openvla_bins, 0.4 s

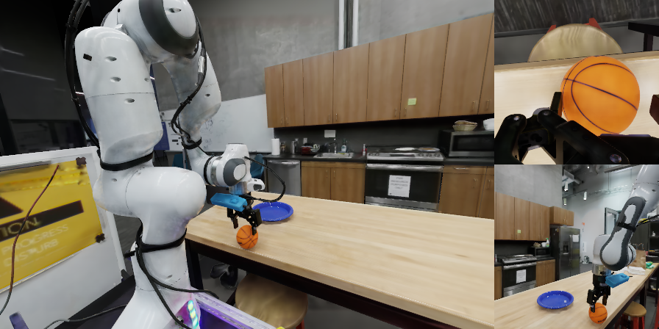R -9 261 760, 9 97 22, -79 -7 61, 88. Camera 477, -9 -97 -21

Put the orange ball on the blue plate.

129 137 130 128 128 128 255
